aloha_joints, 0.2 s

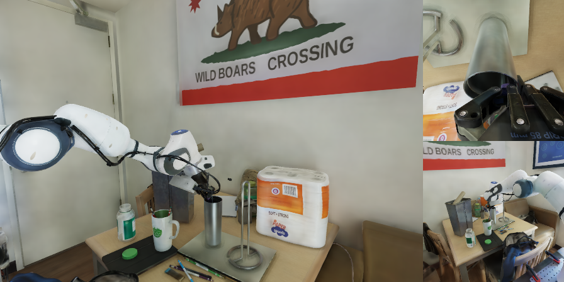R joints 2 54 -4 -63 3 142 -1, 872 -18 207, 42 -1 -91, 6 100 2, 8. Camera 218 -619 569, 75 65 -11, 66 -75 -2
[0.028, 0.936, -0.073, -1.100, 0.054, 2.474, -0.014, 0.09]

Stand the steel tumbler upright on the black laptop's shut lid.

[0.026, 0.979, -0.081, -1.054, 0.047, 2.476, -0.013, 0.00]
